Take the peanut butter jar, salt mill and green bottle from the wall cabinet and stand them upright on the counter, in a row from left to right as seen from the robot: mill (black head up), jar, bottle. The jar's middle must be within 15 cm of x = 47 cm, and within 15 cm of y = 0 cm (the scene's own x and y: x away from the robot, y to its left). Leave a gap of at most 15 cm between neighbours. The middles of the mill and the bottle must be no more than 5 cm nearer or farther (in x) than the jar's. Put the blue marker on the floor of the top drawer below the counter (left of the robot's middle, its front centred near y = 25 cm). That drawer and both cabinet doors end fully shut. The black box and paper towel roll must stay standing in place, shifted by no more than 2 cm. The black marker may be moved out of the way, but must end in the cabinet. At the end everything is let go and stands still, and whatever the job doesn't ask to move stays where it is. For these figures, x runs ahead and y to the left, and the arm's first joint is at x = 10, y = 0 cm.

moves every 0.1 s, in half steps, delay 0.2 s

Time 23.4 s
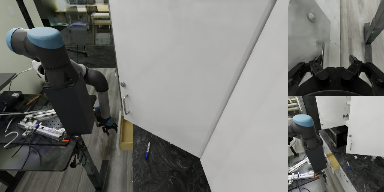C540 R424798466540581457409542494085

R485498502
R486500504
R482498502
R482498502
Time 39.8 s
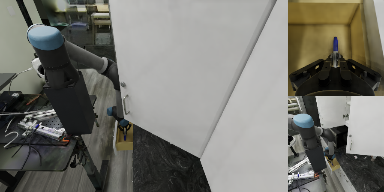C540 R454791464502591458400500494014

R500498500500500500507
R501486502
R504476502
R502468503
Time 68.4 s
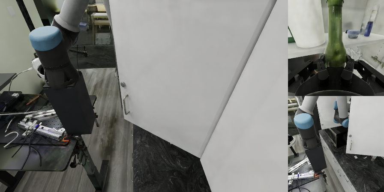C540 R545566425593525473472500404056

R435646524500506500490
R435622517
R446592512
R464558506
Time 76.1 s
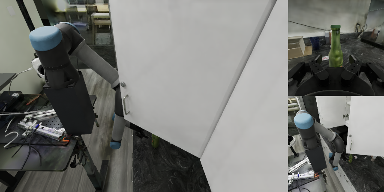C540 R513724416591524466465500406085

R487438525497490511500
R482424528496488512500
R477410531496486512500
R474398533494484513500
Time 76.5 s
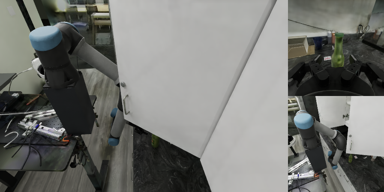C540 R511715419591529470469497405085

R470390535497484514500
R469384534497484514500
R468386532496486512500
R470392528495488510500
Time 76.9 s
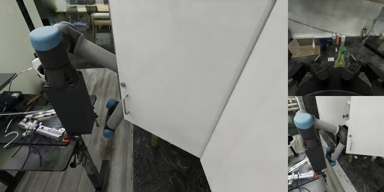C540 R506697425591536477479492403085

R474408523496488509500
R480428517499490506500
R486454511500494504500
R494478506
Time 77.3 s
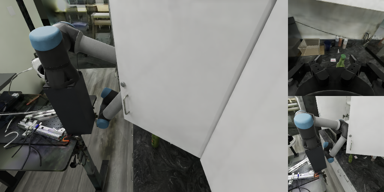C540 R501679429590541483487489402085

R499494503
hold
hold
hold
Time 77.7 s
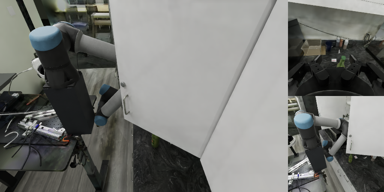C540 R499674430589542485489489401085

R513494501
R548474508502496499500
R593444517502492496500
R635408524506488494500
R660374525507486493500
R670342523509484492500
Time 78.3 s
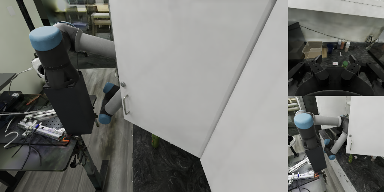C540 R510668432590541488491490401085

R666316521509482492500
R651300518508482490500
R624296514508482490500
R596308510506484491500
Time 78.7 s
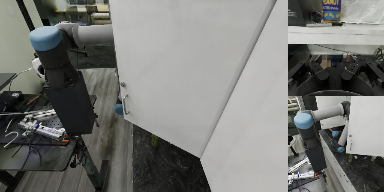C540 R539640437593537500501496400085

R568330507506486494500
R544366506504490495500
R524414504502494496500
R510464501
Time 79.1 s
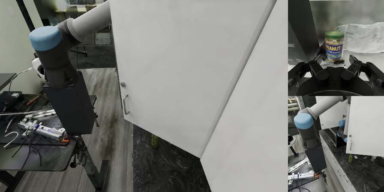C540 R556607439594532510511500401085

R502492499
hold
hold
hold
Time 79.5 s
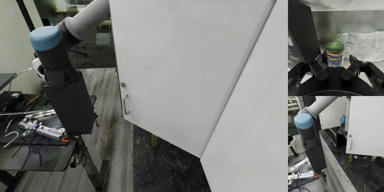C540 R558599439594531512513500401085

hold
R513506501
R524510504
R532512506
R529514505
R530516507
R525516506
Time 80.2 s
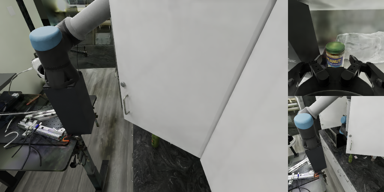C540 R562600440594531512513500401085

R525516506
R527516505
R532518506
R532518506
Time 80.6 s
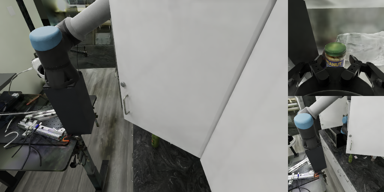C540 R567601440594531512513500401085

R529518505
R529518505
R525516506
R522514505
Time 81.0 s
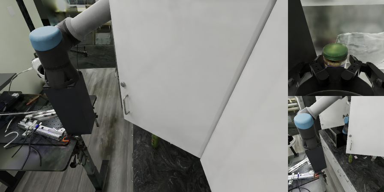C540 R573603441594531512513500401085

R519514504
R515514502
R511512503
R504510502501500502460
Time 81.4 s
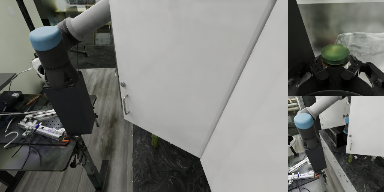C540 R577604442594531512513500401085

R501508502501500502460
R498508501500500500460
R498508501500500500460
R498508501500500500460
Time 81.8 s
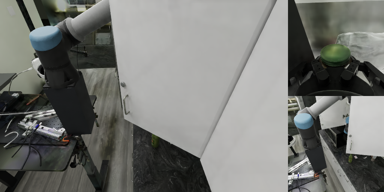C540 R578605442594531512513500401076

R500508500499500503460
R500508500
R498508501
R498508501
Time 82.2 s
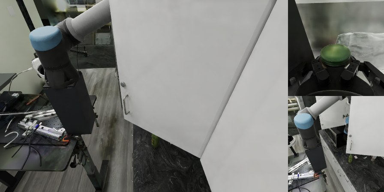C540 R578605442595530512513500401076

R498508501
R498498501
R498488501
R494478499
R493472500
R489466497
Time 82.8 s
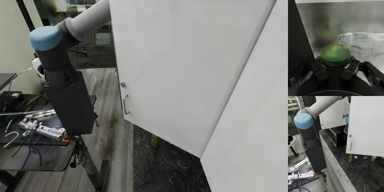C540 R578604442594531512513500401076

R487464499
R486462497
R489468497
R494476499
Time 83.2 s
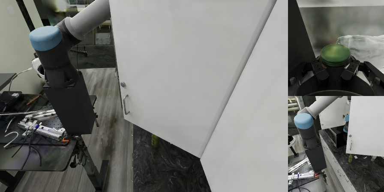C540 R576600442594532512513500401076

R499486498
R502488499
R502490499
R501490502
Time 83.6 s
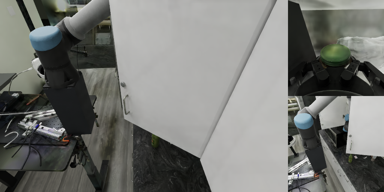C540 R574597441594532512513500401076

R501490502
R500492500
R500494500
hold
hold
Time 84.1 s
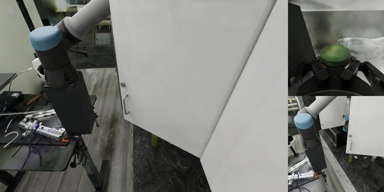C540 R574597441594532512513500401076

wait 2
R489500497500502500490
R459502491501510497490
R415504478500520496490
R373500467500528496490
R340494456500534496490
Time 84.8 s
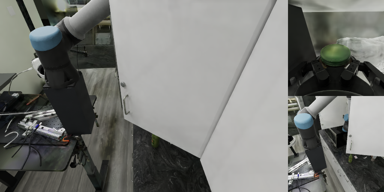C540 R570596440595530509509500400076

R323482448500536493490
R321466445501538490490
R337462447502534492490
R366464456503528493490
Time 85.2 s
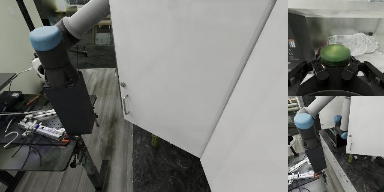C540 R542593432596526489489499401076

R413476470501516497490
R458492486500508500490
R488504496
R498508501
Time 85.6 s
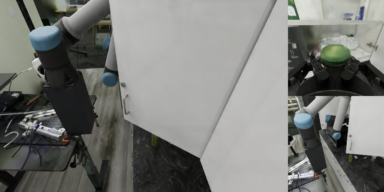C540 R521586425594521474473501404076

R500506500
R500506500
R499506498
R498506501
R498504501
hold
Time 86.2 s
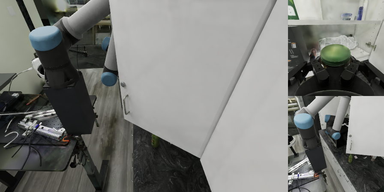C540 R520586425594522474473501404076

hold
R504508500
R514524503
R529548508501498502490
R543574513
R556600517
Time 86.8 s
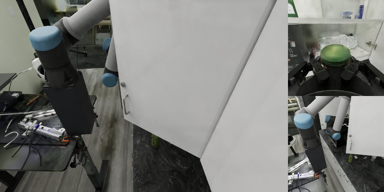C540 R521589425594522474473501404076

R563624522499496503490
R564646526
R563664529500494504490
R556682533
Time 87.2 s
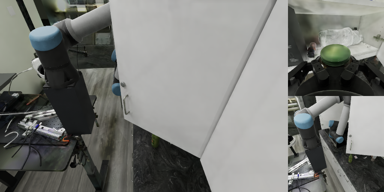C540 R531607428594523475474501403076

R547694534500496504490
R534704535500496504490
R520708532500494504490
R504712533500494504490
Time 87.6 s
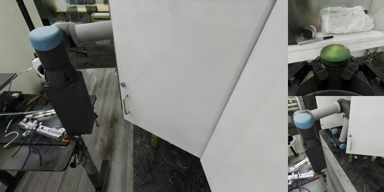C540 R541640434594525478477501403076

R489708531499494503490
R473702529500494504490
R461690524
R450676522500496504490
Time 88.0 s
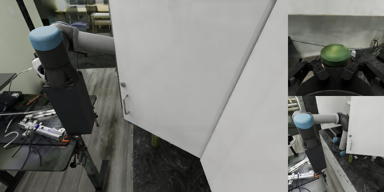C540 R542677439594528481480500402076

R442658517
R439640512499496503490
R439620508499496503490
R442600506
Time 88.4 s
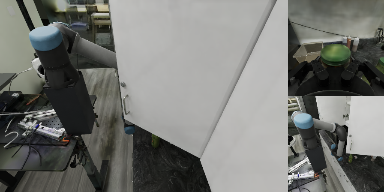C540 R533708443594530483482500402076

R451578505501496502490
R463556505
R476534503
R489514502
